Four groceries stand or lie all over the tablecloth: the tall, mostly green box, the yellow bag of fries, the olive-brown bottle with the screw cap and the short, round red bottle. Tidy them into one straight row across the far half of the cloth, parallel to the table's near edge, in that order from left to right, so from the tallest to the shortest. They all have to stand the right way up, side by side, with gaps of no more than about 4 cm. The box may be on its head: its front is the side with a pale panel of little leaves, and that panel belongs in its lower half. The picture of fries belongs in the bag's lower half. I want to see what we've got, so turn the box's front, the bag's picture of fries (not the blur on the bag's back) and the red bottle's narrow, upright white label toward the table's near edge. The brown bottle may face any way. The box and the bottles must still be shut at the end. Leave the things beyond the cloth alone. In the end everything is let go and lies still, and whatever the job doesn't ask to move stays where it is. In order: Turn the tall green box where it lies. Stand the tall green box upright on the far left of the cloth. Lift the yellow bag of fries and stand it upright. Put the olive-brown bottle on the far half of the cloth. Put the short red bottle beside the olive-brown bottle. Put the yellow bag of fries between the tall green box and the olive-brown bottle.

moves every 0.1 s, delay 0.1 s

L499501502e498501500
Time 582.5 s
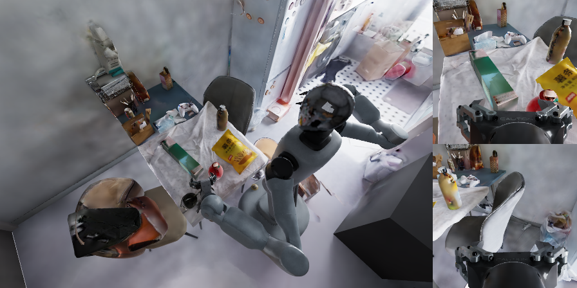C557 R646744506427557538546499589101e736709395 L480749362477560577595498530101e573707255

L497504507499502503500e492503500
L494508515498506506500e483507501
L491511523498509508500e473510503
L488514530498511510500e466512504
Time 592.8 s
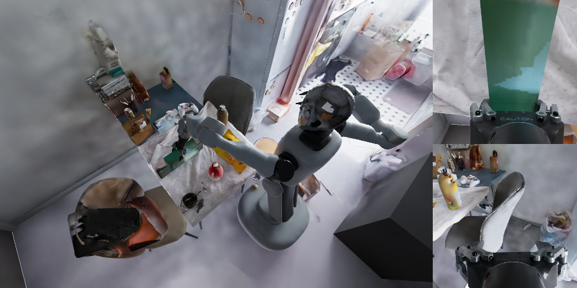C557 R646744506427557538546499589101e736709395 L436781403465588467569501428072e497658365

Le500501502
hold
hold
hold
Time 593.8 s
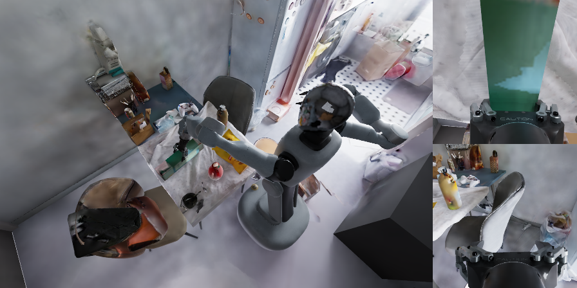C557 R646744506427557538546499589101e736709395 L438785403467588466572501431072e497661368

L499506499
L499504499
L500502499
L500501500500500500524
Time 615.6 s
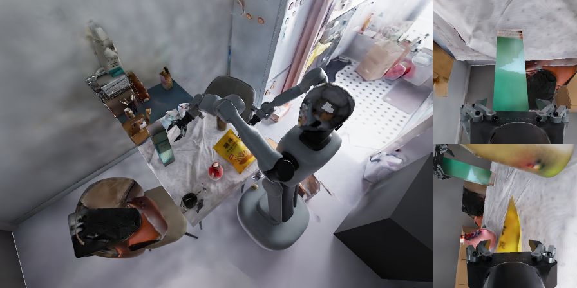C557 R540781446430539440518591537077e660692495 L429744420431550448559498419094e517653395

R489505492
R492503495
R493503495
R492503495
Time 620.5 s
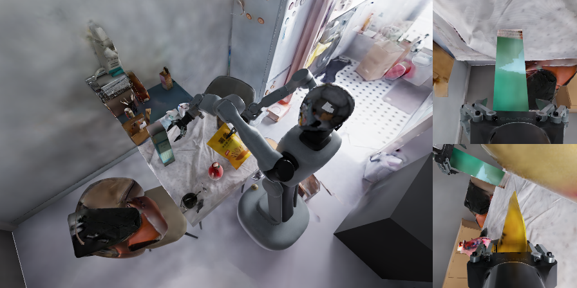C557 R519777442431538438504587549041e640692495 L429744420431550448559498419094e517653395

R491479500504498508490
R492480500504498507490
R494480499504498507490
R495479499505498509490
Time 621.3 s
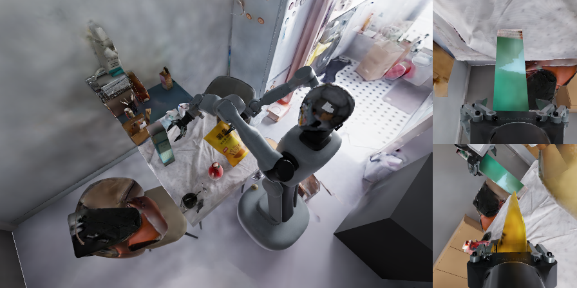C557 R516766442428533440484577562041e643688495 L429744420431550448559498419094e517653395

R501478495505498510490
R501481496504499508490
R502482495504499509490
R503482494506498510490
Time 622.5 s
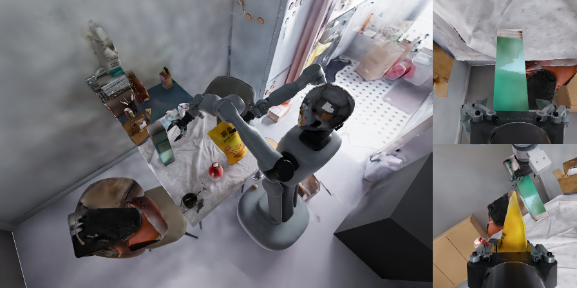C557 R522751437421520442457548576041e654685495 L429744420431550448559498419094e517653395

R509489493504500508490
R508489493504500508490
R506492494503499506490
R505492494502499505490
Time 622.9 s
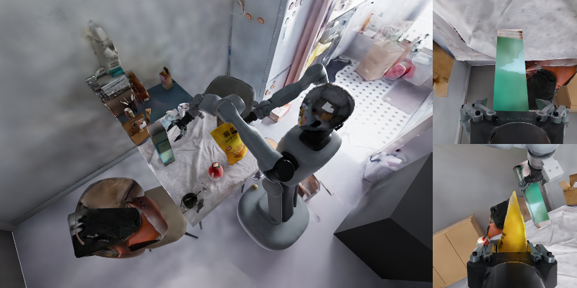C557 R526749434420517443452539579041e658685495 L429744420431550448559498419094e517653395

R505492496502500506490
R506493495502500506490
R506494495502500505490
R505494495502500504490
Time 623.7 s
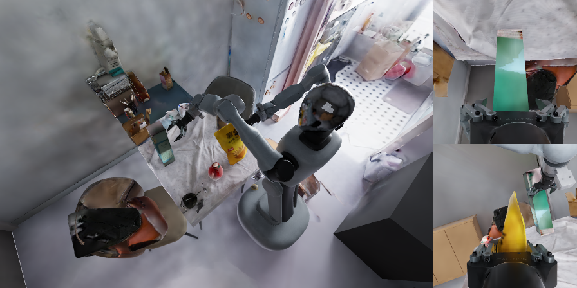C557 R530747432418512444448529581041e661686495 L429744420431550448559498419094e517653395

R503495497501500503490
R503495497501500503490
R503495497501500504490
R504495497501500504490
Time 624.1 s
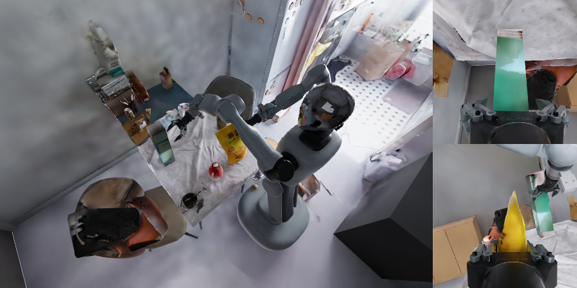C557 R531746431418510444447524581041e662686495 L429744420431550448559498419094e517653395

R504495497501500503490
R503494497501500504490
R503494497502499504490e509509499
R503496497501500503490e510510499
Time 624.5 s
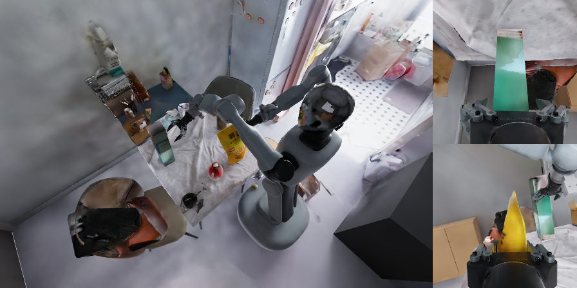C557 R533746430418509443446521582041e664687495 L429744420431550448559498419094e517653395

R501494499
R500494498
R499494499
R499494499
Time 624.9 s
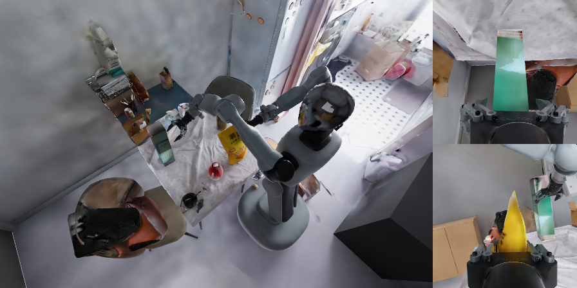C557 R534747429418508444446520582041e666689494 L429744420431550448559498419094e517653395

R499494499
R499494499
R499496500
R500498500
R500498500
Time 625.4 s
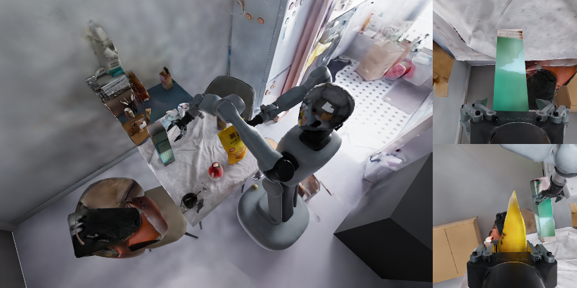C557 R533745429418507444446519582041e666689494 L429744420431550448559498419094e517653395

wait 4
R504499497502500503490
R509499493504500506490
R509502494503500504490
R509503493502500503490e511512498
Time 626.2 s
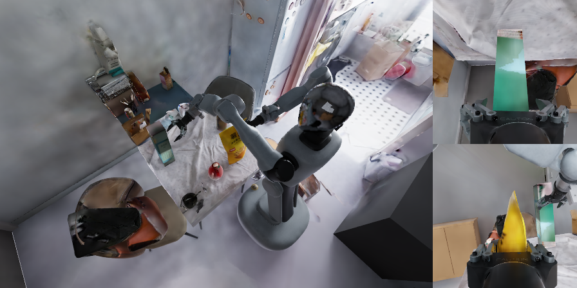C557 R535744428417505444445513582041e667690494 L429744420431550448559498419094e517653395

R510502493503500506490e514516498
R512502491504500507490
R509501493503500504490
R509501493502500504490
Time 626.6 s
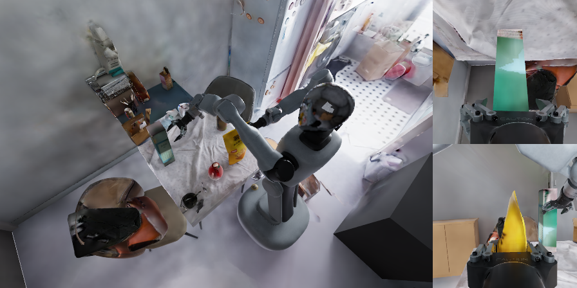C557 R539745425417501444444504583041e672694493 L429744420431550448559498419094e517653395

R511503492503500506490e513515496
R512504491503500506490e514517496
R511503493503501505490
R510502493503500505490
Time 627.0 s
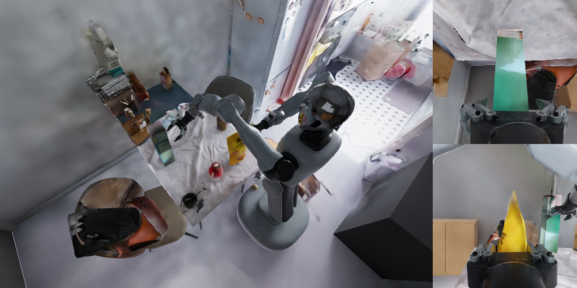C557 R544745422417497444444494583041e676698492 L429744420431550448559498419094e517653395

R508502494502500504490
R506503495501500503490
R504502497
R503502498
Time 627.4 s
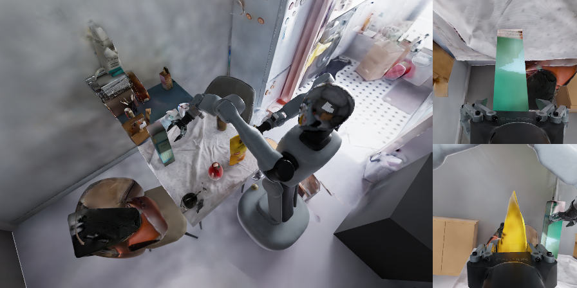C557 R546746420418494443444489582041e677700492 L429744420431550448559498419094e517653395

R502502499500500500539
R501502499500500500539
R501502500500500500535
R501504500501500499516
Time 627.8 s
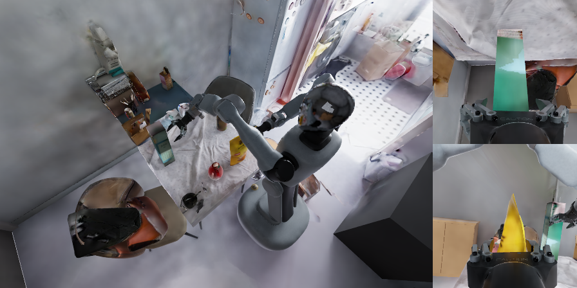C557 R546745420418493443444489582069e677700492 L429744420431550448559498419094e517653395

R500505500
R500504500
R500503500
R500502500
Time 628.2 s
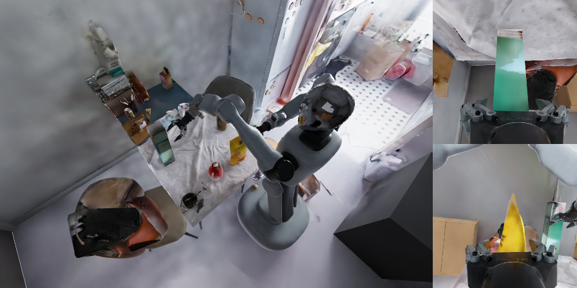C557 R547746420418494443444488582079e678700491 L429744420431550448559498419094e517653395

R505502503
R510502507
R513501509
R512500510
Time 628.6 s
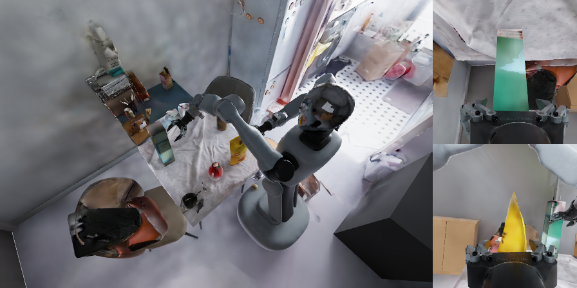C557 R550746421418495443444488582079e681699490 L429744420431550448559498419094e517653395

R508500508
R508500508
R511500508e515501493
R511500509e517501493
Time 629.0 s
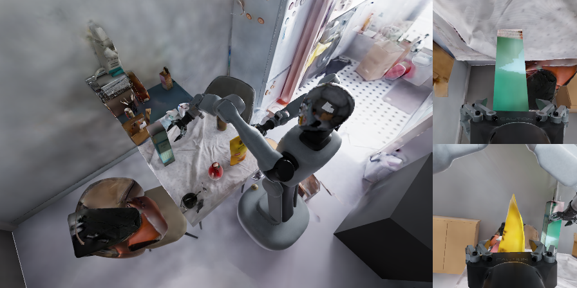C557 R554747424418495443444488582079e686698489 L429744420431550448559498419094e517653395

R509500509
R508500508
R508500507
R507500506
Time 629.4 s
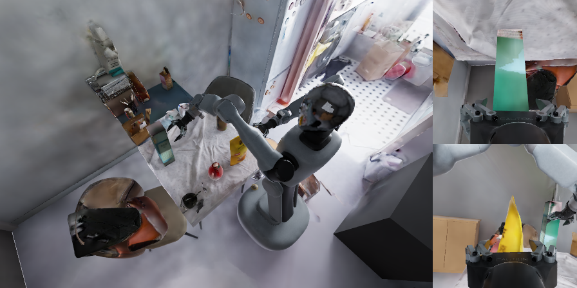C557 R558747427418495443444489582079e690698486 L429744420431550448559498419094e517653395

R507499506
R506499506
R505500505
R506495505
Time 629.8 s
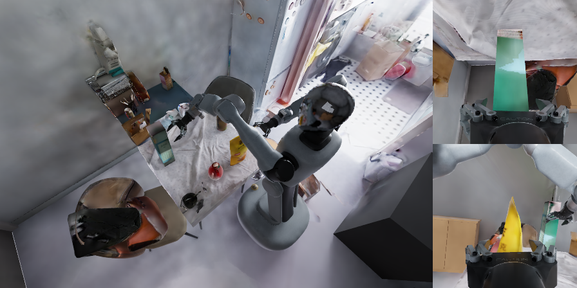C557 R560747429418495443444489582079e694697484 L429744420431550448559498419094e517653395

R507490506
R507487506
R506488504
R503493502
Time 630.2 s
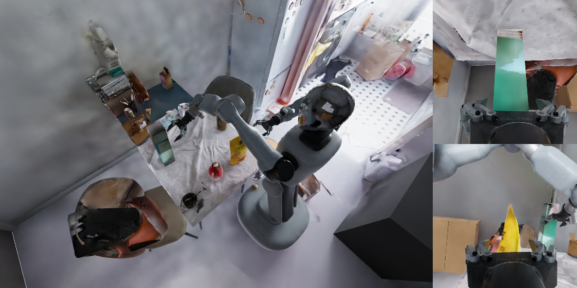C557 R563743431418495443444489582079e698696482 L429744420431550448559498419094e517653395

R501497500
hold
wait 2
R503501506500501500500e506500496
R513505521500504498500e520498486
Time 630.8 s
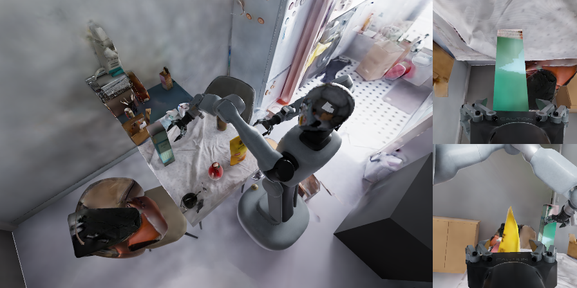C557 R564742431418494443444488582079e702695479 L429744420431550448559498419094e517653395

R528510540500508496500e537496472
R543512553499512495500e549495457
R555512557498514494500e554496445
R563510553497514495500e551497437
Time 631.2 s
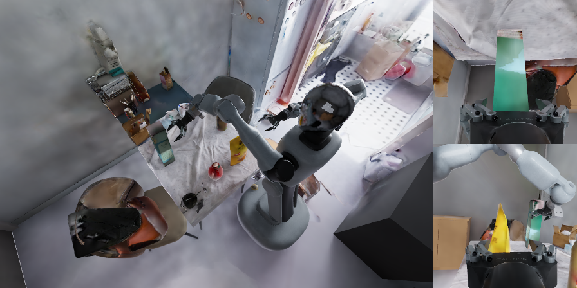C557 R577745447412498453453492588079e714695468 L429744420431550448559498419094e517653395

R565507544497514497500e544500434
R560504533497513498500e534502438
R549502522497510499500e523502449
R530501513498506500500e513502469
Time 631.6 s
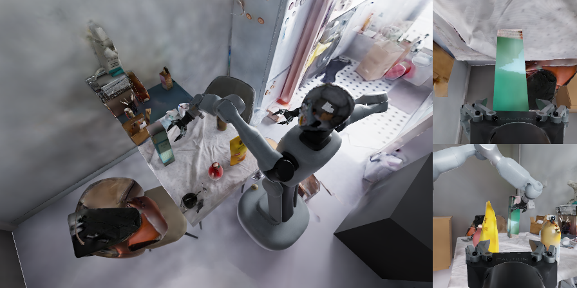C557 R604747462405500470470499595079e731694443 L429744420431550448559498419094e517653395

R512501506e504502488
R503501502
hold
hold
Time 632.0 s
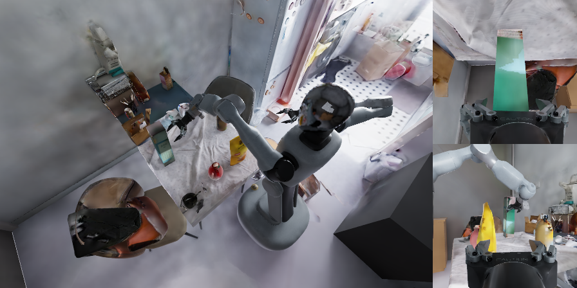C557 R607747464404500472472500596079e733694437 L429744420431550448559498419094e517653394

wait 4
L505503504501500498500e500499499
L520511515507498492500e499498497
L541521531514497484500e497495493
L559521548520496477500e495493489
L576515564524497471500e494493487
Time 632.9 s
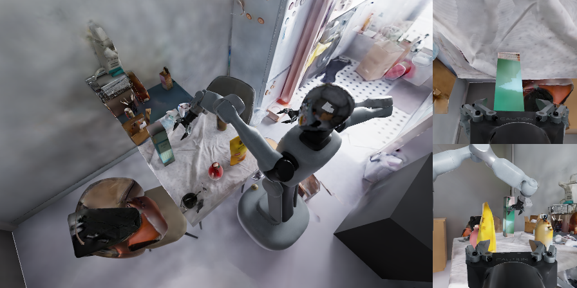C557 R607747464404500472472500596079e733694437 L442750429442568454562499421094e516652393

L589500576527498468500e494492485
L598482582528500467500e494492485
L599463581527502467500e494493485
L593448573525503469500e495494486
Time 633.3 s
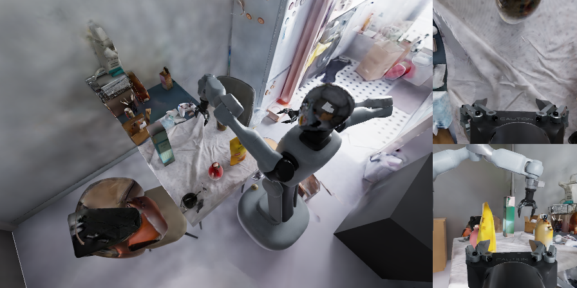C557 R607747464404500472472500596079e733694437 L486747464490599490562498421094e513649387

L579441559522504473500e495494487
L560446542518504479500e496495489
L535464523511502488500e497497492
L512485509504501496500e499499497
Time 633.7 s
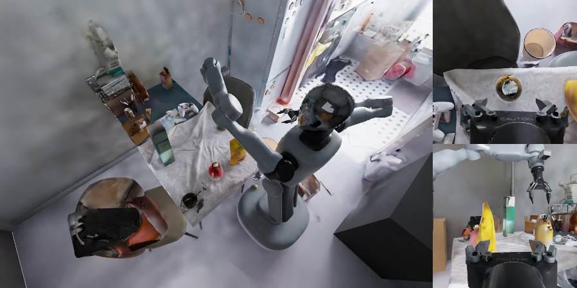C557 R607747464404500472472500596079e733694437 L512727482520597514558500418094e512647383

L502497502
hold
hold
hold
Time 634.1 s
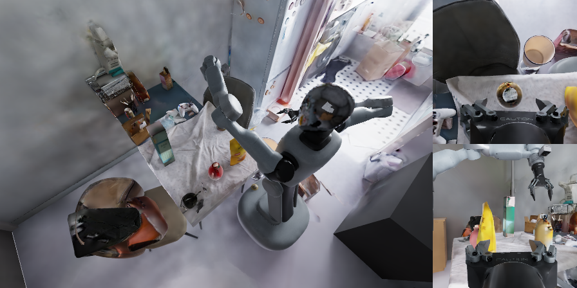C557 R607747464404500472472500596079e733694437 L512726483521597515557500418094e512647383

L500507500
L500512500
L500516499
L500515499
L500512499
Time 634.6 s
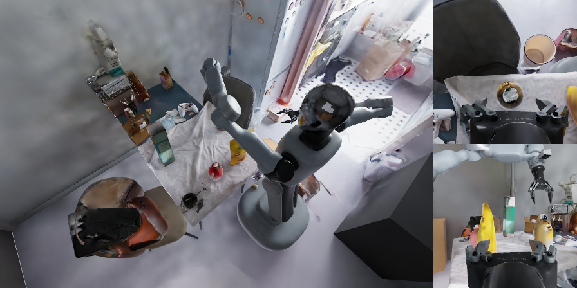C557 R607747464404500472472500596079e733694437 L512730483521597515557500418094e511648383

L501512500
L501514501e502500502
L502516501e502500503
L502515500
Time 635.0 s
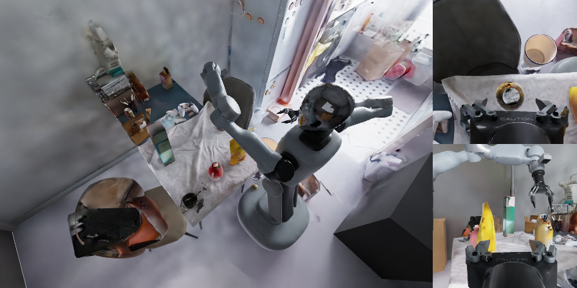C557 R607747464404500472472500596079e733694437 L513736483521597515558500418094e510650384

L503515501
L502513500
L502512500500500500472
L502511501500500500472
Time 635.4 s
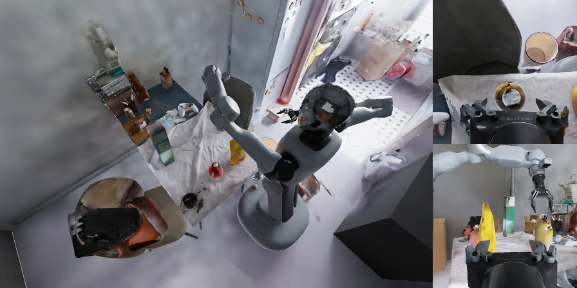C557 R607747464404500472472500596079e733694437 L513741484521597515557501418087e510651385

L503512500500500500480
L502509501500500500495
L502507500
L502505501
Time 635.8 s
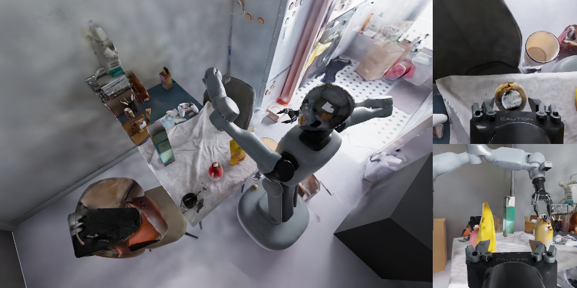C557 R607747464404500472472500596079e733694437 L514745484521597515557500418067e510652385

L501503501500500500460
L501502500500500500460
L501501500500500500460
L501500500500500500462
